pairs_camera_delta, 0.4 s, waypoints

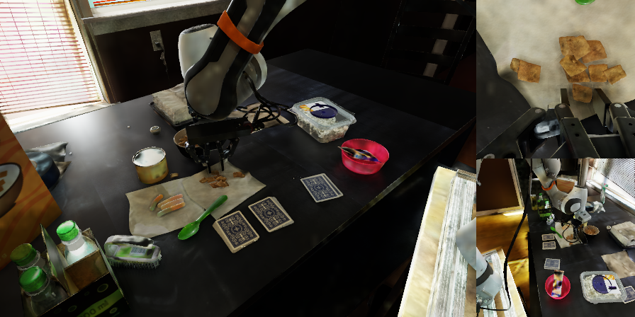R -60 22 733, 6 80 60, -97 19 -16, 31. Camera 486, -3 -80 -60

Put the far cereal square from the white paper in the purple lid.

position x=-3 y=+7 z=+5 rotation rx=-0.4 ry=-1.7 rz=+0.6 grip=-1
